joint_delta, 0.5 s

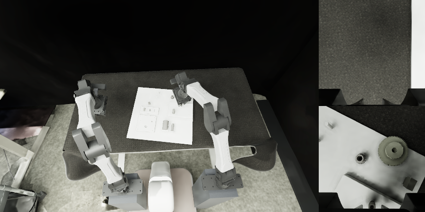R joints 18 129 107 -45 0 0, 462 -99 43, 35 12 -93, 31 -95 0, 33. L joints 19 103 90 -57 10 26, 359 365 138, 37 -5 -93, -14 -99 0, 33. Camera -164 48 996, 55 -1 -84, -5 -100 -3

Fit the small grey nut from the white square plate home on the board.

R501508496515502500499 L500500500500500500499
